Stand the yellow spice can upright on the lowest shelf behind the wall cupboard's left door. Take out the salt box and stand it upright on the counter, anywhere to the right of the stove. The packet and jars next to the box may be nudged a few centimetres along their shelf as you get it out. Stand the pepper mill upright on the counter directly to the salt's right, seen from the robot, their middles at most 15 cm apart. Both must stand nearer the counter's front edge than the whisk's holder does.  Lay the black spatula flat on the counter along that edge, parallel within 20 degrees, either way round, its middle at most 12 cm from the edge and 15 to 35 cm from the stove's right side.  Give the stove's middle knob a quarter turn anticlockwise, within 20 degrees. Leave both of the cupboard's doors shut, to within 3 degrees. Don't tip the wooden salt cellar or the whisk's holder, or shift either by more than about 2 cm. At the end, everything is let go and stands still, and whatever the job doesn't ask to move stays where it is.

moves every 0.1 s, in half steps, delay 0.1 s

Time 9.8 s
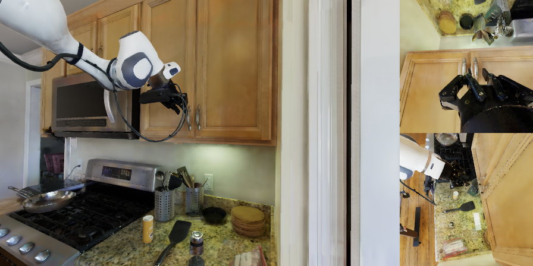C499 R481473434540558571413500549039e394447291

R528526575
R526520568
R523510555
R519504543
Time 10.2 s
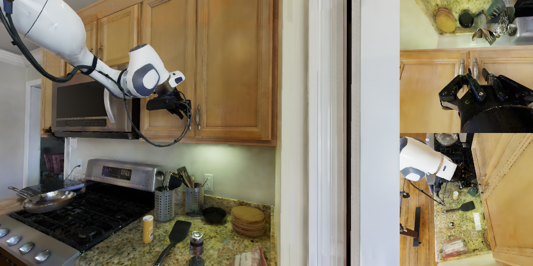C499 R484478444540558571413501549039e398449300

R514498531
R512498524
R506498516
R503498509
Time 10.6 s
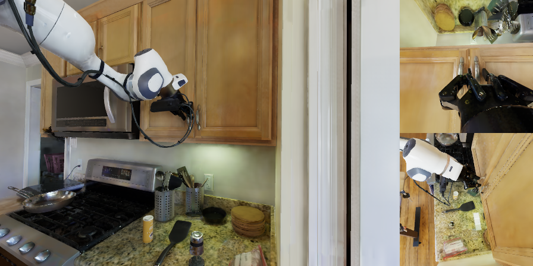C499 R487479448540558571413501549039e400450304

R501498504501502502461
R499498502501502502461
R499498502501502502463
R499500502501502502474
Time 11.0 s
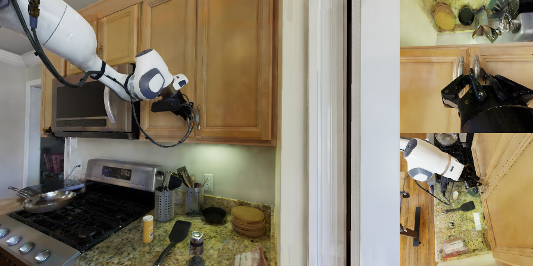C499 R487478449540557571413501549022e400450305

R502500499499502502483
R505500497499502502486
R505500497499502502486
R505500497499502502486
R505500497
R505500497
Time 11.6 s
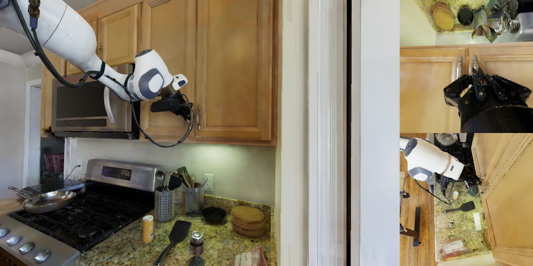C499 R486478449540557571413500549013e400450305

R505500497
R505500497
R492500477500504500490
R478500454501508498490
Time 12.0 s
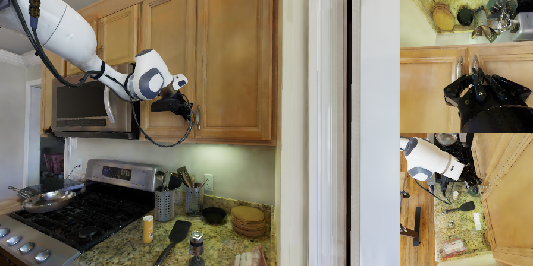C499 R486478449540558571413499549013e400450305

R454500422501512498490
R430500392499514498490
R405500370499516498490
R388500358499516496490
